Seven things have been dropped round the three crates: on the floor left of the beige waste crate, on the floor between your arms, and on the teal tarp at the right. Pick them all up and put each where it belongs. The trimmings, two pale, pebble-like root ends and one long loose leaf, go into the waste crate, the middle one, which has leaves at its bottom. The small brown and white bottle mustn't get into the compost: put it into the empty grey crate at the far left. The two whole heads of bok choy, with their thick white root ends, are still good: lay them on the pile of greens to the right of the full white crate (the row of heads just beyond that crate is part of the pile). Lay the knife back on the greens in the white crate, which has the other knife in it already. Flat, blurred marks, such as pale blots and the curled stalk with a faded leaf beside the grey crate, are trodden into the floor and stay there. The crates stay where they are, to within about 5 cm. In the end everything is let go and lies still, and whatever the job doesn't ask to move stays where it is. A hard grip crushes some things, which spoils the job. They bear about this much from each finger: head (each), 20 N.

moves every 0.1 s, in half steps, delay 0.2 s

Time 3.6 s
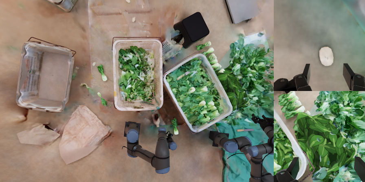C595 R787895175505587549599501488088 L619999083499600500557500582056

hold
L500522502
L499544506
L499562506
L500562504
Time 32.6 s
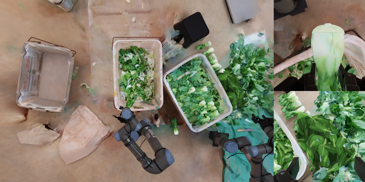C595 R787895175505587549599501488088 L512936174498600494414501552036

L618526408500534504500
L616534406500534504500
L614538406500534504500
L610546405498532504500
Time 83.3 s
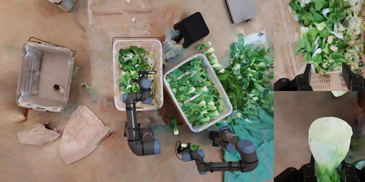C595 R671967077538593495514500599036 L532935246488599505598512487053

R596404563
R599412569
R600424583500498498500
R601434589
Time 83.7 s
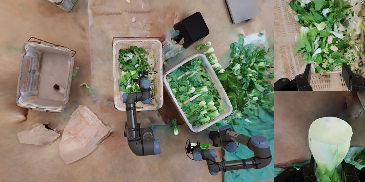C595 R686951087537593494513501599036 L532935246488599505598512487053

R602450599
R603460603
R605474607500498500500
R605480607
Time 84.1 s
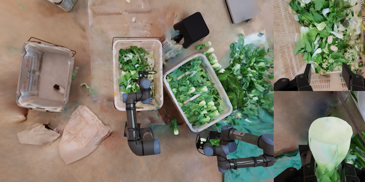C595 R705941104538592495513501599036 L532935246488599505598512487053

R607486606
R609488604500498500500
R613490602
R614490597
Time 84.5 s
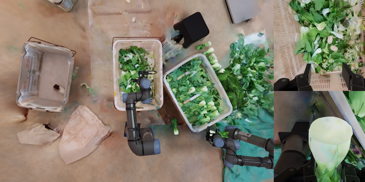C595 R724937124538593495511501599036 L532935246488599505598512487053

R618492595
R620492593500498498500
R620496593
R620500593
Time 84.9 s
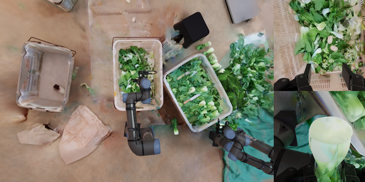C595 R745936142538593495511501599036 L532935246488599505598512487053

R620506593
R619510591
R617520591500498500500
R615528591
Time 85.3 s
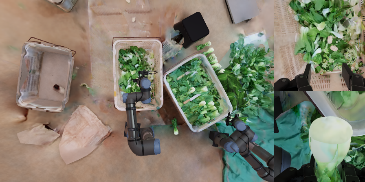C595 R767936158538592496510501600036 L532935246488599505598512487053

R613540592
R611550590
R603562591
R599570591500498500500
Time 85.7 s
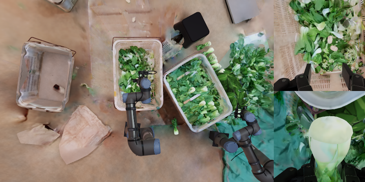C595 R788943175538592496509500600036 L532935246488599505598512487053

R591580590
R589586588
R582596585
R578600584
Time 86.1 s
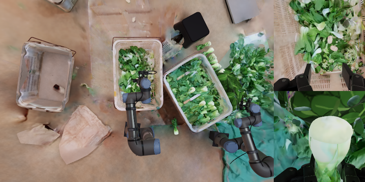C595 R805957192538593497508500600036 L532935246488599505598512487053

R572606582
R570608580
R556608566
R544604553
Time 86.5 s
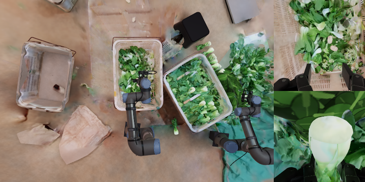C595 R819975207538593497508500600036 L532935246488599505598512487053

R522584530
R512568513
R500536500
R500518498
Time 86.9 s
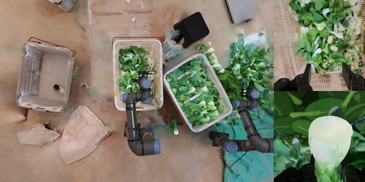C595 R825992214538593497508500600036 L532935246488599505598512487053

hold
hold
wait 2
R500502500500498500530
R500500500500498500530
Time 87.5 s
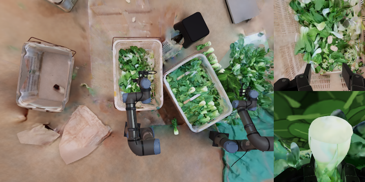C595 R825993213538592496508500600036 L532935246488599505598512487053

R500500500500500500529
R500498500500500500516
hold
hold
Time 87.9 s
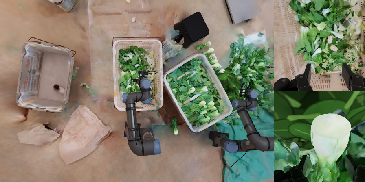C595 R825993213538592496508501600066 L532935246488599505598512487053

hold
hold
R494468499
R488436499
R467406480500498500500
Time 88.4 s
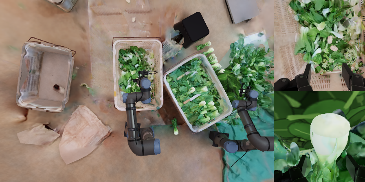C595 R825992213538592497507501600066 L532935246488599505598512487053

R451400459500494500500
R431406425500488500500
R421414411500484500500
R414424399498480498500
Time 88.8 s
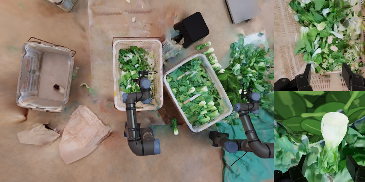C595 R817975207538592498504501600066 L532935246488599505598512487053

R414424401496480498500
R414428399494480499500
R412430400496480498500
R406436398496480498500
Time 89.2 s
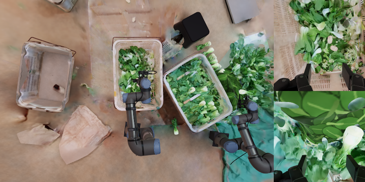C595 R801961188539592501492503600066 L532935246488599505598512487053

R404438398494480499500
R402444399494478501500
R400448399494478501500
R394458400494476501500
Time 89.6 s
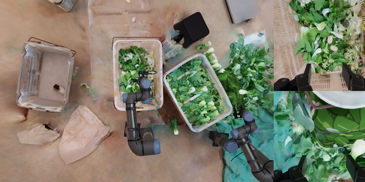C595 R784949170539592503479506598066 L532935246488599505598512487053

R390464400494476501500
R386476401496474502500
R384482401496474502500
R384496403496472502500
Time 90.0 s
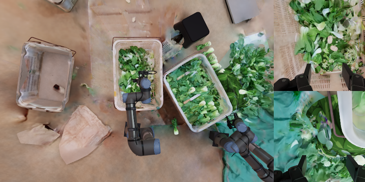C595 R764942151538592506464509593066 L532935246488599505598512487053

R384504403496470500500
R386516401500468502500
R389522396500468502500
R399528391502466502500
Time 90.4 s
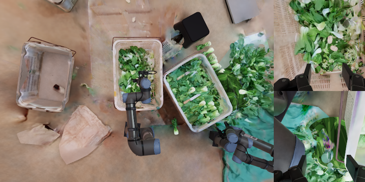C595 R743942134536593511447510584066 L532935246488599505598512487053

R406530386502464502500
R412536381504462502500
R414542381504462504500
R409552392504460502500
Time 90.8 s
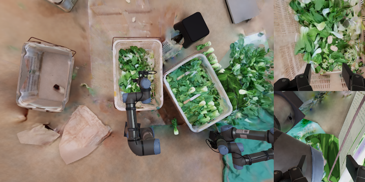C595 R725948113530593520429508570066 L532935246488599505598512487053

R402560403506460501500
R392570420508458501500
R387574429508458501500
R383578443508458501500
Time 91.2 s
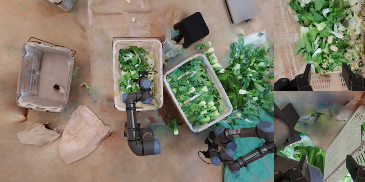C595 R707958095522593531414504551066 L532935246488599505598512487053

R382580451510458501500
R381586464510458501500
R384592469510458501500
R387600481508462499500
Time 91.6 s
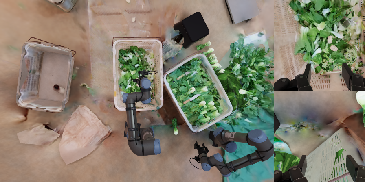C595 R685973085512591541403501526066 L532935246488599505598512487053

R390604489508462501500
R398614504508464499500
R405618513508466501500
R423628531508470499500
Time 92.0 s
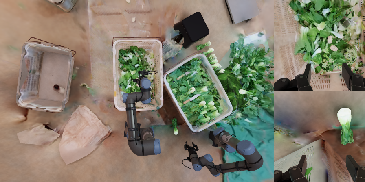C595 R664991082500589546400499501066 L532935246488599505598512487053

R432630542506472499500
R454626552504476500500
R466620556502478500500
R484594550502488500500
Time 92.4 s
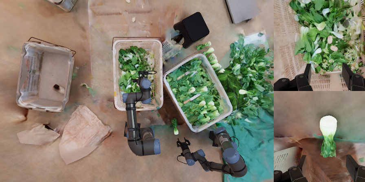C595 R651999089491587549401500483066 L532935246488599505598512487053

R489574542
R497538523
R497518510
R500500500
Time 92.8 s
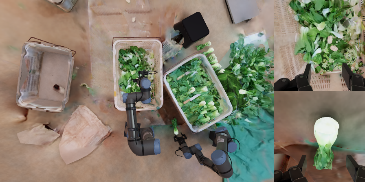C595 R649999096489586549402500478066 L532935246488599505598512487053

hold
R497516508
R494534517
R491554529
R490560533
